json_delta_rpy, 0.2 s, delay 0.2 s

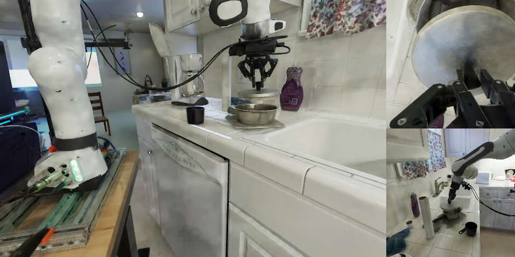R 633 65 150, 27 30 -92, -77 63 -2, 22. Camera 285 -617 198, 13 95 -28, 99 -15 -3

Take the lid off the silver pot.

{"arm": {"position": {"x": 46.5, "y": 24.1, "z": -15.7}, "grip": 0.00}}
